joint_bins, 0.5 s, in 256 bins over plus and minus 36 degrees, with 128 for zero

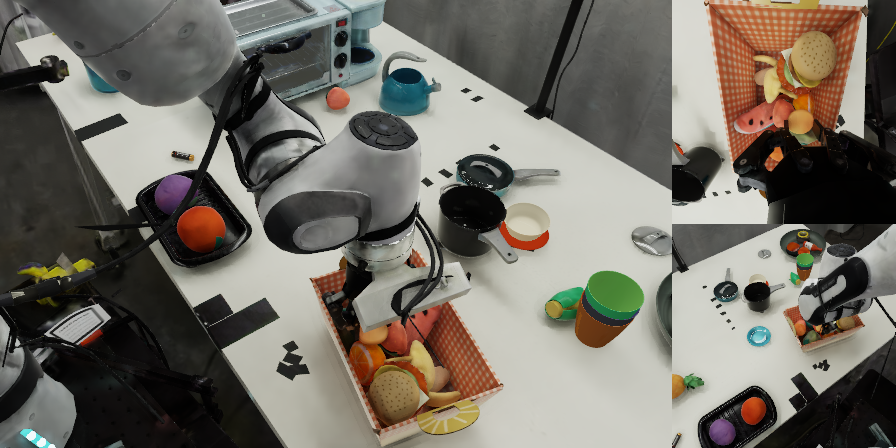R joints -41 12 10 -140 -3 153 -95, 418 -246 91, 0 0 -100, -92 38 0, 46. Camera 56 -538 770, 50 49 -71, 70 -71 0

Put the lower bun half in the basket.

129 128 127 128 125 128 132 177
